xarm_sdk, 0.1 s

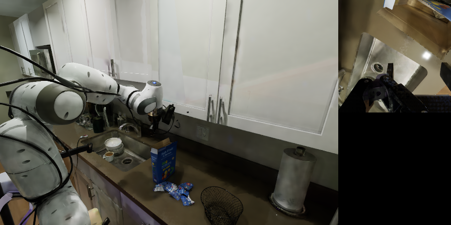R 503 304 331, 19 35 -92, -71 -60 -37, 70. Camera 43 -509 759, 54 78 -31, 82 -57 0
arm.set_servo_cartesian([503.5, 303.9, 330.8, -158.1, 7.7, -46.9])
arm.set_gripper_position(668)

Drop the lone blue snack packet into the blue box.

arm.set_servo_cartesian([485.3, 317.5, 356.0, -166.9, -6.2, -48.4])
arm.set_gripper_position(850)
